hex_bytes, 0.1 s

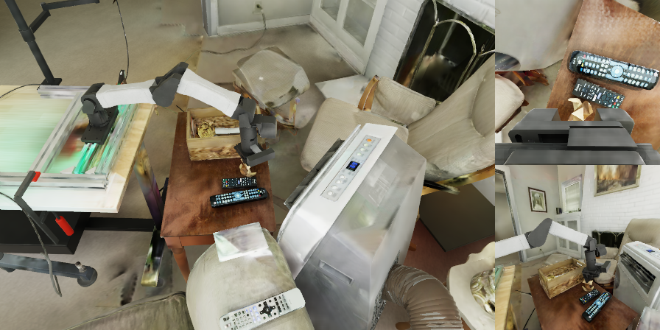R -4 868 819, 8 99 -10, -90 3 -44, 18. Camera 943, 0 74 67, 100 0 0

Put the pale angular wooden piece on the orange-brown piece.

7F87FC7FA800800800CF5
